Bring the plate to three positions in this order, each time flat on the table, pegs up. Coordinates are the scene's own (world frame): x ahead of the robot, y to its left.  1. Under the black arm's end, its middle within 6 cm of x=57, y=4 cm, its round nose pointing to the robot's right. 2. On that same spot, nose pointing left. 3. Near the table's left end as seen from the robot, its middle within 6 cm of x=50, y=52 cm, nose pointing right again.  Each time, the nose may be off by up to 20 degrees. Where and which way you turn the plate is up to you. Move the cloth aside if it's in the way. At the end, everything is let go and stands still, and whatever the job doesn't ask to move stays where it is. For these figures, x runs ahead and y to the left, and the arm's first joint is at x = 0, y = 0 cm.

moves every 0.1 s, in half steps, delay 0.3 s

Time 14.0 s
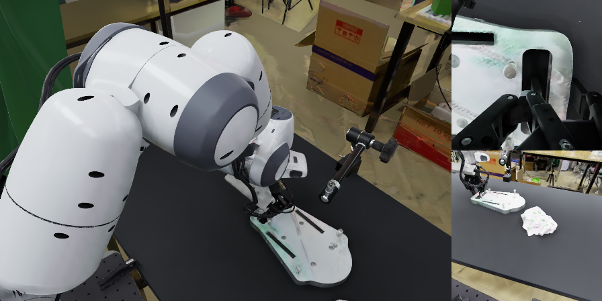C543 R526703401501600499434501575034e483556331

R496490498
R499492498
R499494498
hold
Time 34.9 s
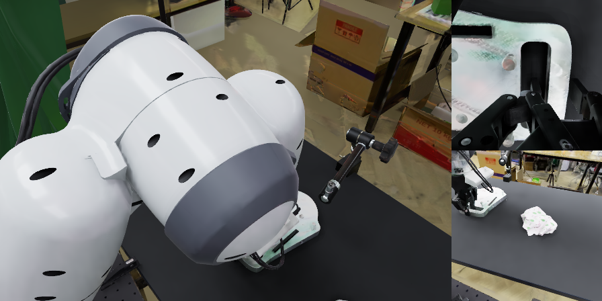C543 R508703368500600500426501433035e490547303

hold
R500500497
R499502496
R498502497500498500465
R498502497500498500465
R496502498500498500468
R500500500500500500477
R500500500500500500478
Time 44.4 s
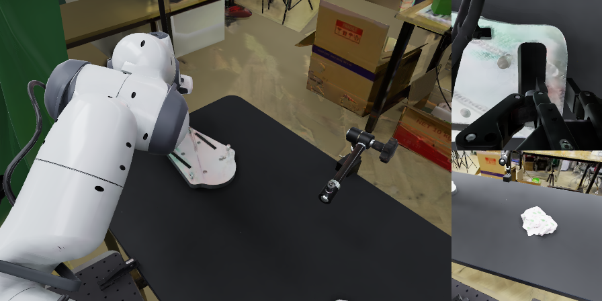C543 R453693476501600502430499571023e457586362

R482546515492512503490
R477550506492506503490
R477554502495504503490
R476548500495504503490
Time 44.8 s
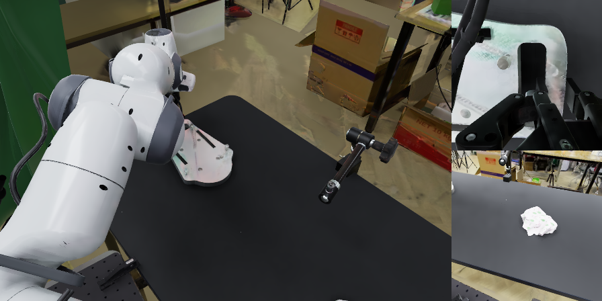C543 R454694481501600502437499578023e455592364

R477548499495504503490
R477550499495504503490
R477550499
R476550497
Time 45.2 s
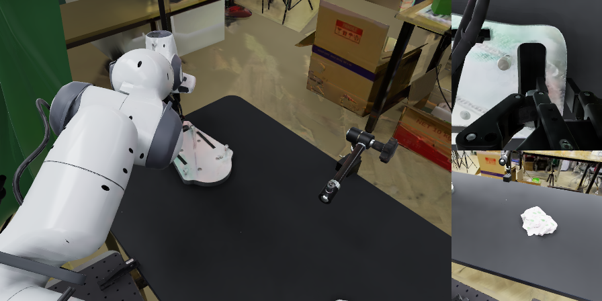C543 R454696482501600501438500579022e454596365

R478546496
R478542496
R478540496
R478538496
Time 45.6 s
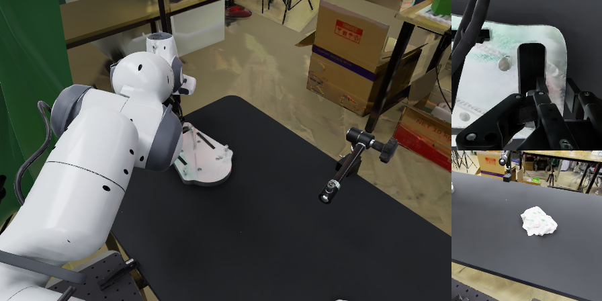C543 R454698482501600501439499579022e454598365

R478538496
R480534497
R484524499
R494512502
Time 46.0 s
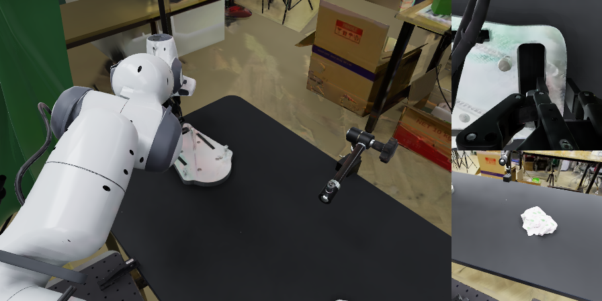C543 R453699482501600501439500579022e453599365

R498508501
R499508498
R500508497
R500508497
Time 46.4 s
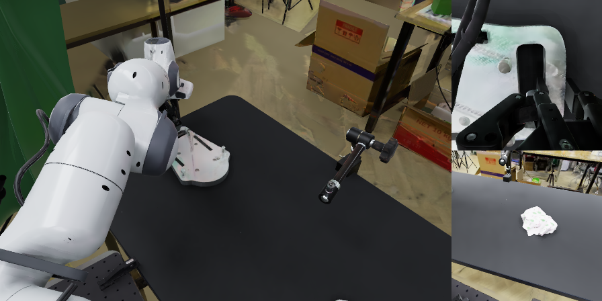C543 R451701482500600499440501580022e451602366

R500508497
R500508497
R500508497
R500508497
R500508497
R500508497
R500508497500498500514
R500508497500498500512
R500508497500498500512
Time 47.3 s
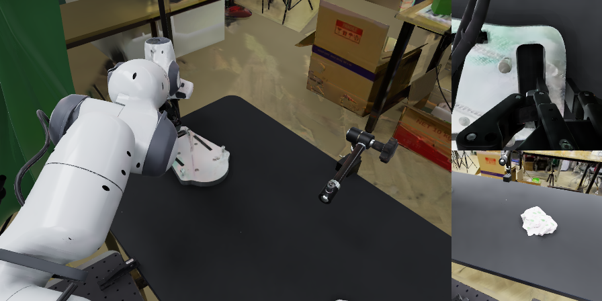C543 R451701482500600499440501580022e451602366

R502504499500498500506
R503492500
R504488502
R504488502
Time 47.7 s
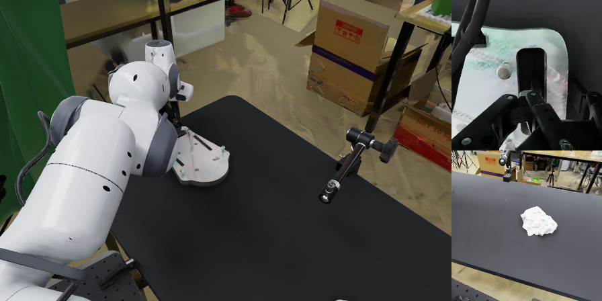C543 R451704481499600499440500580034e451603366

R506488501
R506488501
R504490499
R504492499
R503484498
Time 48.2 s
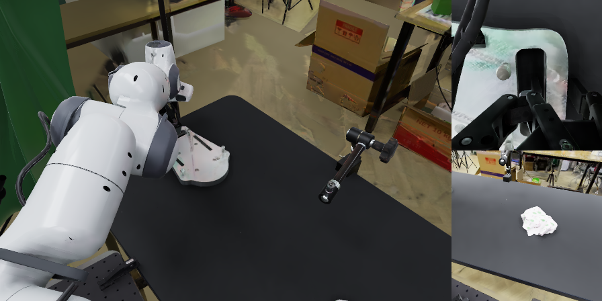C543 R451704482499600499440500580034e451603366

R502476496
R501448492
R501422487
R500392473
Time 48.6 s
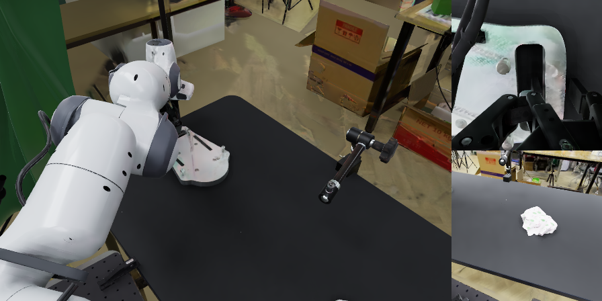C543 R451702482499600500440499580034e451602366

R501372460
R500368441493500497540
R500374424493500497540
R500406420492502499540
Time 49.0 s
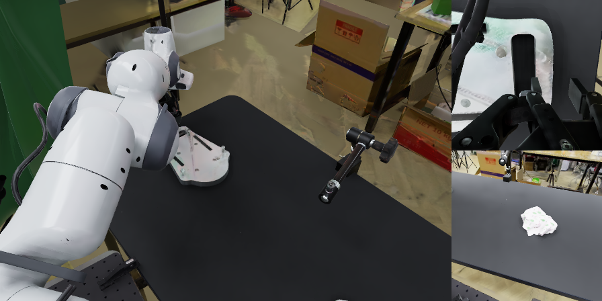C543 R451691484499600502439497579034e452596365

R501436421492504499538
R498470435492506499529
R497494451493506500520
R494504467496506501511
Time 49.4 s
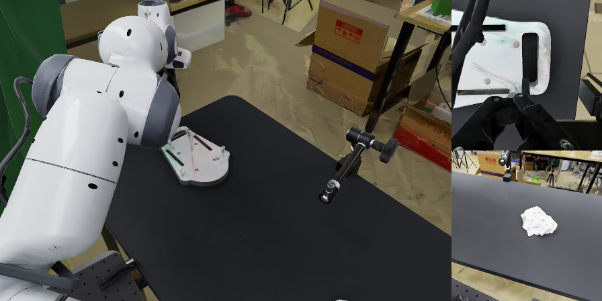C543 R452672480500600503437498578059e454580360

R495508479497506502500
R495506486498506501500
R496502491500506503500
R495500493
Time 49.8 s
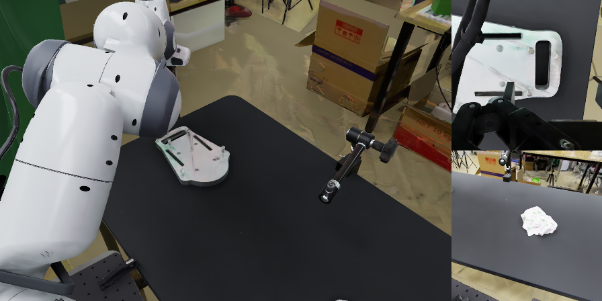C543 R452670474501600500437501578083e455573357

R498498497
hold
hold
hold
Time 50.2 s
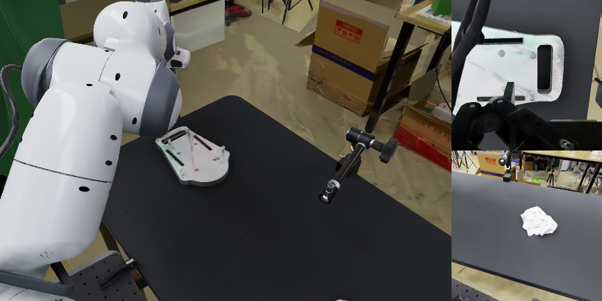C543 R451670473500600499439500579083e456572357

hold
hold
hold
hold
